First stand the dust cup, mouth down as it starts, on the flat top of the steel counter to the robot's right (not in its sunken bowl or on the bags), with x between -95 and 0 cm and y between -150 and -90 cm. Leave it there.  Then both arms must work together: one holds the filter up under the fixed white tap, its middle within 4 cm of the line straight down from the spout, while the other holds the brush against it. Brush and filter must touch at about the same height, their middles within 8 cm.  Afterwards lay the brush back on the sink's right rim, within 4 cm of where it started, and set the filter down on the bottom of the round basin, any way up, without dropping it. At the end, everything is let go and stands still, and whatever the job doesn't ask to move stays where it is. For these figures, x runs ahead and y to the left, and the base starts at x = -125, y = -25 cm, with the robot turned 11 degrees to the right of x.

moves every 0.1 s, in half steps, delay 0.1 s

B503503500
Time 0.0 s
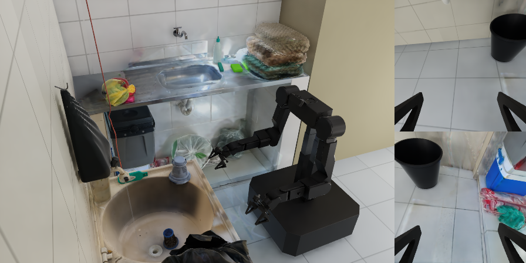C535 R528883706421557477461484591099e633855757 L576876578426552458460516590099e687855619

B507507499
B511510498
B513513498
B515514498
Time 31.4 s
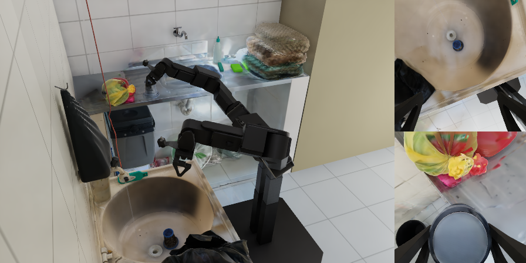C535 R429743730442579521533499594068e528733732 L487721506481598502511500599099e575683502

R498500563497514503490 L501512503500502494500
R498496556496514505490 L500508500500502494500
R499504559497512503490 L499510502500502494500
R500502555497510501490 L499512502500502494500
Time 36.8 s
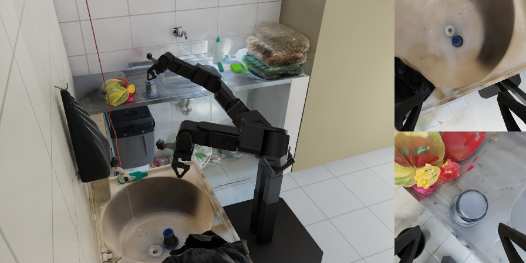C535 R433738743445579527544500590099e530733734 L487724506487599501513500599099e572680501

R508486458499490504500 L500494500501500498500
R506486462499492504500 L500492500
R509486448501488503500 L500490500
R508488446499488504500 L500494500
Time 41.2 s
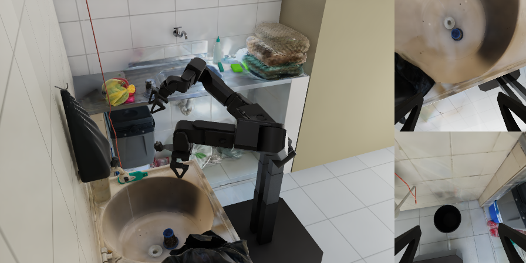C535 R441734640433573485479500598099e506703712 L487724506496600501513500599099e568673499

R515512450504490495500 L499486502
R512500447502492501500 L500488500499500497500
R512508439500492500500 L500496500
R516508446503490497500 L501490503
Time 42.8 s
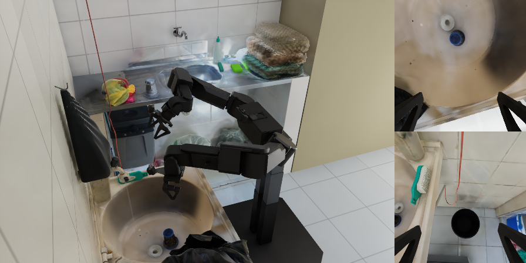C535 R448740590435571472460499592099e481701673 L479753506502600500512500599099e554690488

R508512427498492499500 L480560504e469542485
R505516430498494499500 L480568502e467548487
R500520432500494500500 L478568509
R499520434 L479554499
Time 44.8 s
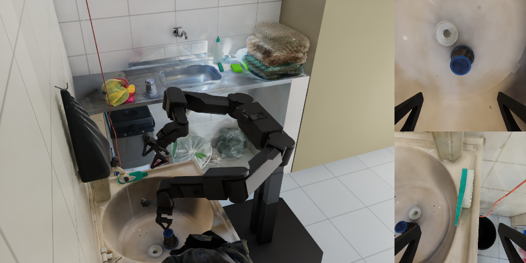C535 R445756556438570465452501588099e473713642 L471794503503600499512500599099e539714485

R497508501 L490490505
R497508501 L490490503
R497508501 L490490503
R500508500 L492492504
R500504500 L494494504
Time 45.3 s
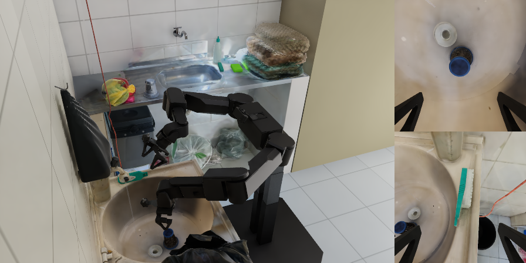C535 R444756556438570466452500588099e473714642 L470794504502600500512500599099e539715485

L496496505
L497496503
hold
hold
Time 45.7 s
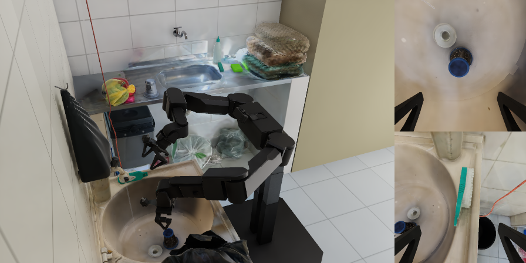C535 R444757556438571466452500588099e473714642 L470794504502600500512500599099e539714485

hold
R485516495500506500500 L500528500
R469532492500512500500 L500558500
R463544490503516499500 L506578500
R464538494503514499500 L507578498498500493500
R467526493500510500500 L504564495e488550498
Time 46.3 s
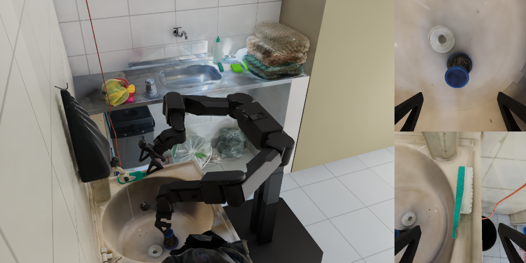C535 R440763554436571471458500591099e472719638 L469803505501600501512499599099e536720486

R470520496498510499500 L503556492e493548496
R477518499500508500500 L506548500
R482512496 L504530493
R487508496 L503522492
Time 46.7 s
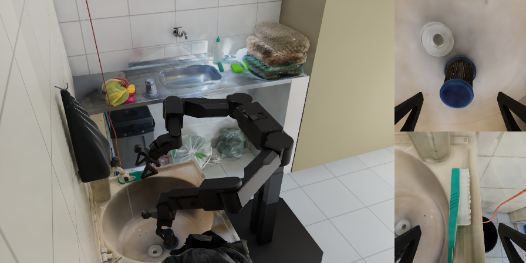C535 R434768553434571474463500593099e472723634 L469813504503600500512500599099e534727486

R488510498 L503524497
R490510499 L505524497
R492506499500502500500 L503520499
R490504499 L503520499
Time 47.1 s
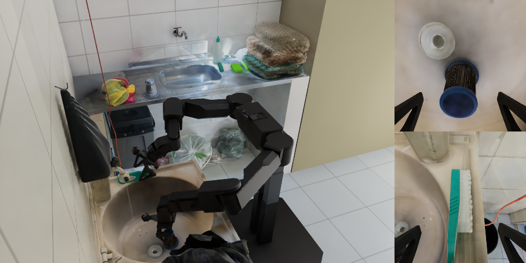C535 R432770552434570474463500593099e472724634 L469816504503600500511500599099e534730486

R491506497 L503520497e501520496
R492506497 L507520498e501520496
R497504501500502500460 L506512500503500499460
R499498502500502500460 L506504496501500498460
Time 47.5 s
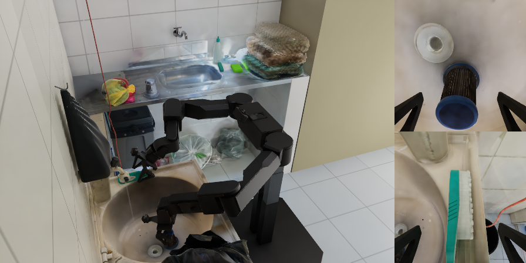C535 R431771552434570475464500593099e472725633 L469819504503600500512500599099e533732486

R500496500500500500460 L504502493500498500460
R500496500500500500460 L504502495500498500460
R500496500500500500460 L506502496500500500460
R500496500500500500466 L506502496498500499460
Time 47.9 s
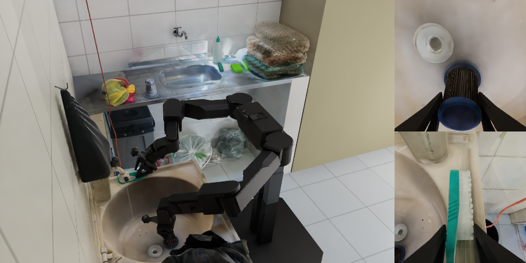C535 R431771552433570475464500593029e472725633 L469820504503600500512500599047e533732486

R500496500500500500477 L505502497501500498460
R500496500498500499478 L504500495501500498460
R500496500498500499478 L503502497
L503502497
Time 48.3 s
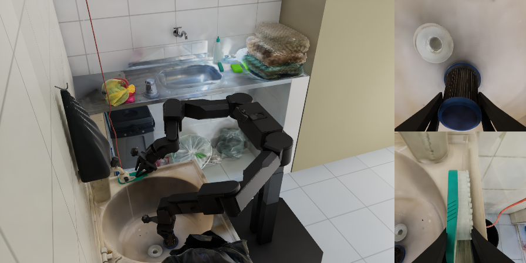C535 R431771552433570475464500593023e472725633 L469820504503600500512500599047e533732486

L503502497
L503502497
L503502497
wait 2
R508468501508494507490 L501484498
R516440501515488511490 L501470498499500502490
R512436502514488513490 L496468499
R512430496514484520490 L495460503500502506490
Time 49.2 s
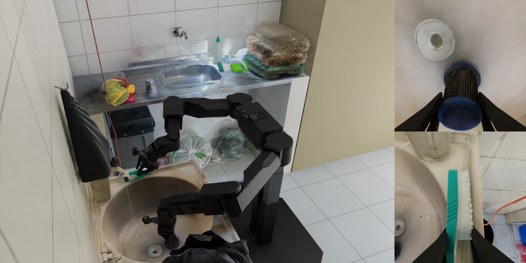C535 R433768552433571476461494592023e473720632 L471819503504600500511499599047e534732485

R518442496522480522490 L490446505500502506490
R526440492527476526490 L490438505499502508490
R529436484527474526490 L488438504501502509490
R526446479527472526490 L489440507502504511490
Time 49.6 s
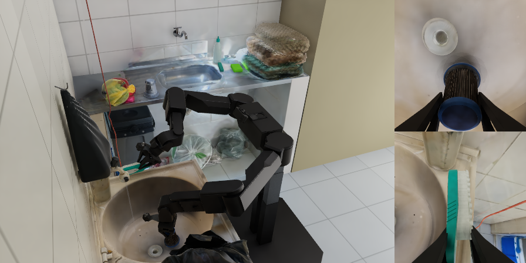C535 R435760552428566477453479586023e476709632 L471815503503600499511500599047e536730484

R522454480527474526490 L488442504502504513490
R517464482528476524490 L490442505501504515490
R512466477527476526490e526460479 L490442505501504515490
R510472476527476526490e522468478 L490440505501506515490
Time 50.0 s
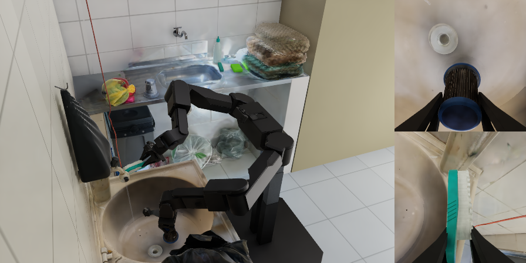C535 R438752548422558475443454568023e482698628 L470807502497600501512499599047e540726481

R508480477526478524490 L488440504501504515490
R503476478527478526490 L488442504501504517490
R504470476527476526490 L488442504502506518490
R502470475525478525490e517480487 L489442502502506518490
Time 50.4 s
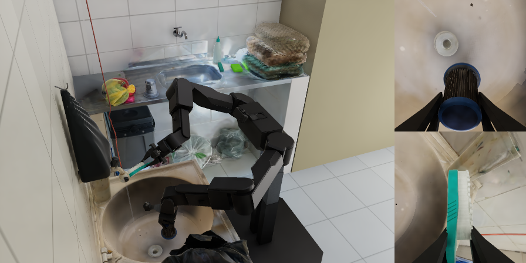C535 R440751544420553473441437550023e485694624 L470800502490599502513499599047e544723479

R497468478525480525490e510488491 L487442500502504520490
R495476477522480522490 L487444502500506519490
R498476476523480525490 L487446502501506517490
R498476476525480525490 L485446501502506520490
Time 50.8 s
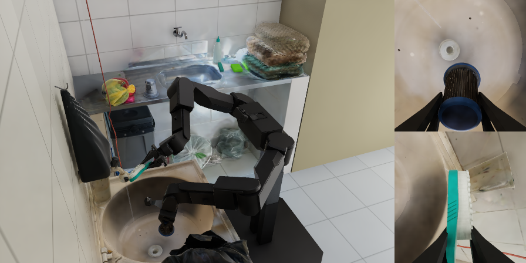C535 R441749538418546467446419524023e487692621 L468793501479598505515499599047e550721477

R494470473525478527490e501498496 L484444499502504520490
R486476478525480527490e490512505 L486446497502504518490
R481494481518484517490 L484446499502506520490
R473508487523484520490 L482448496500506519490
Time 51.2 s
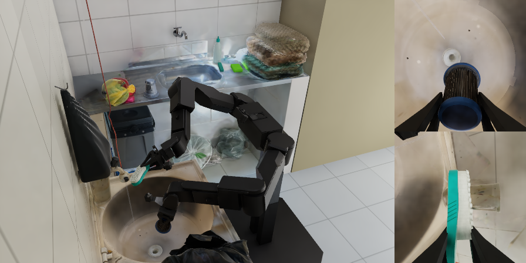C535 R443746532417538459459409499023e489691619 L466787500469595507517498598047e553720475

R472506484524482523490e491516495 L481450494500504519490
R481504477526480524490e487522496 L477450492502504520490e515500492
R481508477520482517490 L478450490502504518490e515502492
R475506479523482520490 L477454488504502518490
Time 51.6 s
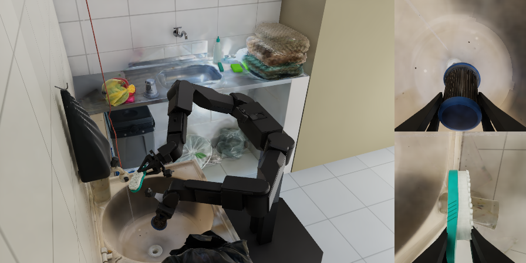C535 R440749528419534452475406477023e487694618 L463780499459591510521499598047e557719473

R475504479526482524490e496514488 L480468485503502516490
R483502475525480525490e492520491 L478468484501502515490
R481504475518482517490 L474464483501500517490
R477508480523482520490 L474464483502502518490
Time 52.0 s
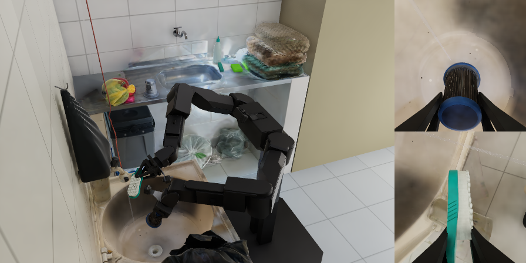C535 R437751524422531446492409460023e486697616 L460775496451586513523499597047e558720473

R479506476526480524490e499516483 L477466482503502516490
R484504473525480525490e494520487 L475468479503500516490
R481506477520484517490 L474466483502502518490
R479506480525482521490 L473468487502502518490
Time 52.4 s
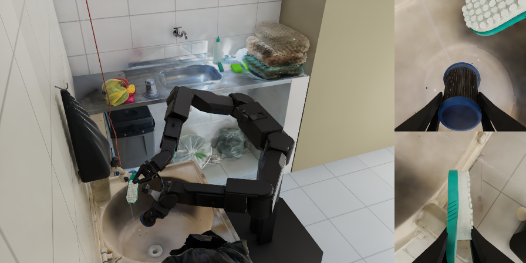C535 R434755519427530439515419443023e486700613 L455771494442580516526499597047e559721472

R482500477525480525490e501512484 L473470487503500516490
R480498483525480525490e494516494 L472472488503502516490
R477500486518482517490 L469470492503502516490
R473504491523482520490 L466472495503502516490
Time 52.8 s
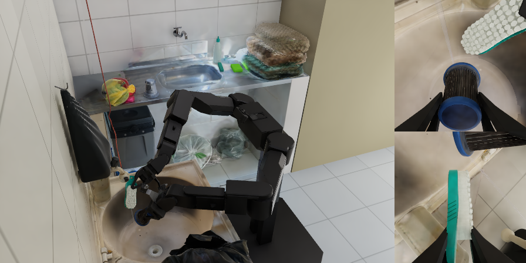C535 R432757514433531432537435434023e487703610 L451767491434573519527499596047e559722472

R472500490526482524490 L463474504503504516490
R480496485525480525490e499514491 L460478512501504515490
R480494485523480525490e492518497 L459478516501504515490
R479498487516484514490 L459478516503506516490e476514509
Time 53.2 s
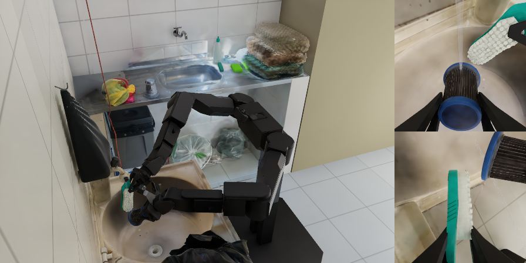C535 R429759512438534429556456430023e487704607 L446766489428566521527500596047e557723472

R470504496524482523490 L460478512503506516490e476516509
R473498491524484523490e499516489 L471482511505502510490
R482496483520484522490e497520490 L484482509
R495498477509488510490 L489480513
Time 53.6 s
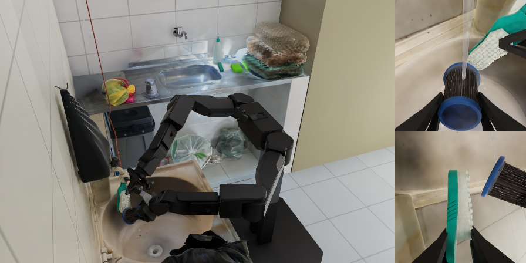C535 R426760510445539426572477434023e487707605 L441765489424560524529499596047e554726473

R496498482509494510490 L491482514
R501492484506496508490 L491482514
R505494485503498505490e490516503 L491482514
R504496489e486520510 L492484512
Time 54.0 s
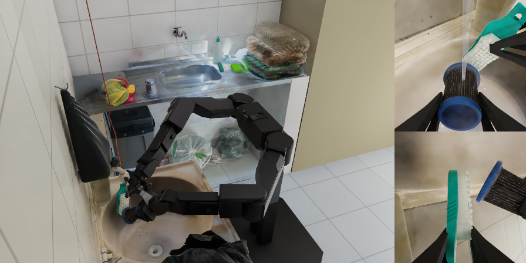C535 R426760506447541426576485437023e487710603 L440764490424560524530499596047e554726473

R509496486496500494490 L495490509
R503494492 L496492505
R503488491e491512508 L498494506
R503488492e491512508 L498496506
